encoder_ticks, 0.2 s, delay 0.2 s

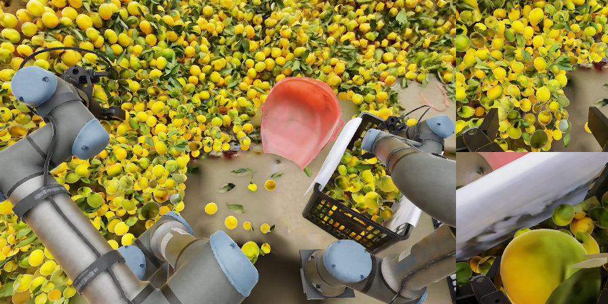R joints -115 -98 -123 -40 110 -50, 429 -570 294, 28 24 -93, 45 -89 -9, 79. L joints -46 -55 -110 -85 70 39, 378 376 609, 47 -2 -88, 0 -100 2, 87. Camera -159 30 1239, 55 -2 -84, -3 -100 0
740,934,650,1597,3300,1479,79,1524,1426,792,1083,2848,2497,87

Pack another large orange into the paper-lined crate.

751,760,575,1847,3298,1490,78,1524,1426,792,1083,2848,2497,87
